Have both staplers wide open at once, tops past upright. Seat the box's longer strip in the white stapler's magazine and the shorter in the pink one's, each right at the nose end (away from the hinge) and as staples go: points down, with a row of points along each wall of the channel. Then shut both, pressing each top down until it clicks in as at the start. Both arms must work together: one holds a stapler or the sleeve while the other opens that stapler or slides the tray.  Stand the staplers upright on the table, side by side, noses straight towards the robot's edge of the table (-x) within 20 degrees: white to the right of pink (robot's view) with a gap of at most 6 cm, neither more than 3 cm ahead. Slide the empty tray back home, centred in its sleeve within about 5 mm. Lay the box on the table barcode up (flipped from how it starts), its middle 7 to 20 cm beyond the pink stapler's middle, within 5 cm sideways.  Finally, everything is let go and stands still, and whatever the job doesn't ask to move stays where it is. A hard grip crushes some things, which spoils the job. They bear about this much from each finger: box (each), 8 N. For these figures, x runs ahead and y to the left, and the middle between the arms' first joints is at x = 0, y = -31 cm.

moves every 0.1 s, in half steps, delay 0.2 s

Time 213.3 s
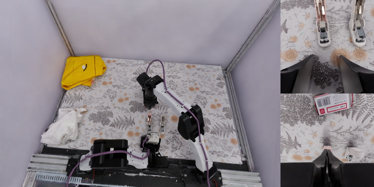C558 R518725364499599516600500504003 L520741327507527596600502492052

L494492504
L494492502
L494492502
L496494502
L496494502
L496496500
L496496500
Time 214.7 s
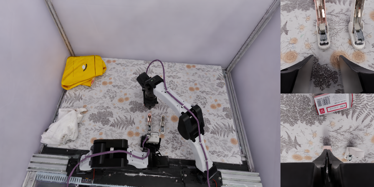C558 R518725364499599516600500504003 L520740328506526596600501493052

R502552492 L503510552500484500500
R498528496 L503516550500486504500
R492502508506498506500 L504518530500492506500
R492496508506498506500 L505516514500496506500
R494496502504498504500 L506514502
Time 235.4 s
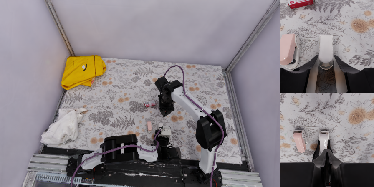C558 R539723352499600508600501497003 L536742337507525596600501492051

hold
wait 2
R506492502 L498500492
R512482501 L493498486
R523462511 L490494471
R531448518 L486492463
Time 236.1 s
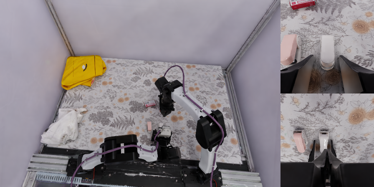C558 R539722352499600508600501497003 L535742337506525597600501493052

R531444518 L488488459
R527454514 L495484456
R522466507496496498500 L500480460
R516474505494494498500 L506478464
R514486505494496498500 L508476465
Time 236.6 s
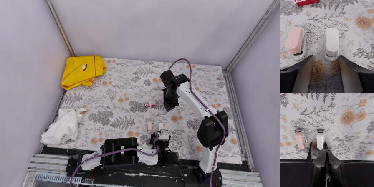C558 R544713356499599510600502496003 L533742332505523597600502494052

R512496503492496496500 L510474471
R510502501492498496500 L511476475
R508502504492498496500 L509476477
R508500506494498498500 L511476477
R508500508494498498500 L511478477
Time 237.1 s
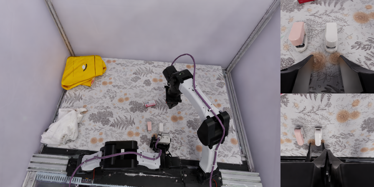C558 R546708358499599510600501497003 L533741328505524597600503494052

R506504504494498498500 L509480481
R504508502494498498500 L507484488
R502514498494498498500 L506486492
R500514498494498498500 L508486494
R500514500 L510486493
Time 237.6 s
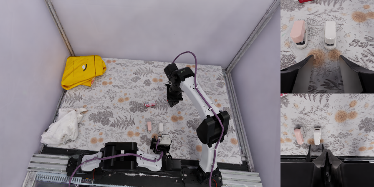C558 R547706359499599510600501497003 L533739325505525597600502494052

R500514500 L510486493
R500512502 L510486493
R498508502 L508490494
L504492496
L502494498
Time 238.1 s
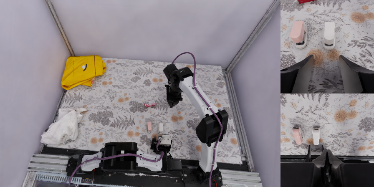C558 R547707359500600508600500497003 L534738325505525597600502494052

L500496500
L502496500
L502496500
L502496500
L502496500
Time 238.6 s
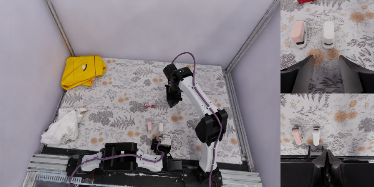C558 R547708359500600507600500498003 L534738324505525597600502494052

L502496500
hold
hold
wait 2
R500498500500500500540
R500498500500500500540
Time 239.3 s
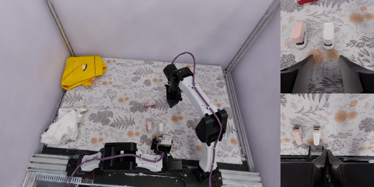C558 R547708359500600507600500498003 L534737324505525597600502494052

R500498498500500500540
R502500498500500500519
R502502498500500500514
R502502498500500500505
hold
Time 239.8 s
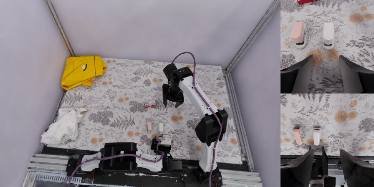C558 R547707359500600508600501498057 L534737324505525597600502494052

hold
hold
hold
hold
hold
R498496502
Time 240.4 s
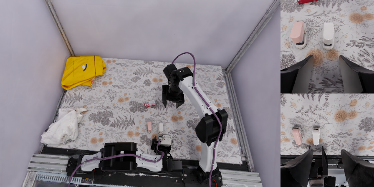C558 R547708359500600507600500497059 L534737324505525597600502494052

R498496502
R498496502
R498496502
R498496502
R498496500
R498496500
R500496500
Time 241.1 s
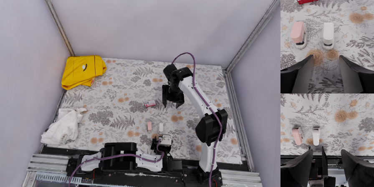C558 R547708359500600507600500497059 L534737324505525597600502494052

R500496500
hold
hold
hold
hold
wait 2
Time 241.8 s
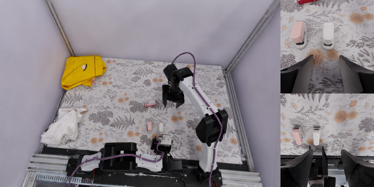C558 R547708359500600508600501497059 L534737324505525597600501494052

hold
hold
hold
hold
hold
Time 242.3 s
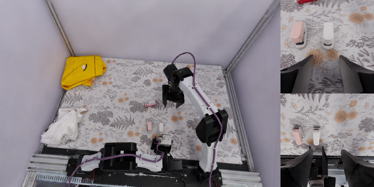C558 R547708359500600508600501498059 L534737324506525597600501494052

hold
hold
hold
hold
hold
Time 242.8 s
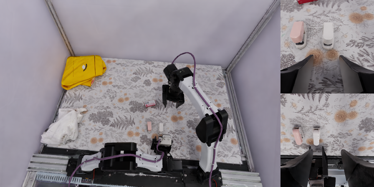C558 R547708359500600508600501498059 L534737324506525597600501494052

done
